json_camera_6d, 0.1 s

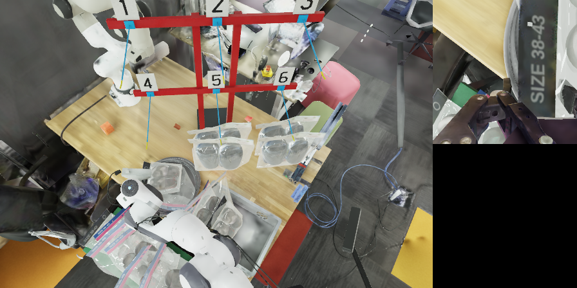R -385 248 1418, -13 20 97, 99 8 12, 57. Camera 1439, 1 -50 -86
{"arm": {"position": [-0.385, 0.248, 1.418], "rotation": [0.057, -0.976, 0.212, 0.990, 0.083, 0.117], "gripper": 0.057}}

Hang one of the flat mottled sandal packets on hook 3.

{"arm": {"position": [-0.385, 0.247, 1.417], "rotation": [0.056, -0.975, 0.213, 0.989, 0.083, 0.119], "gripper": 0.052}}
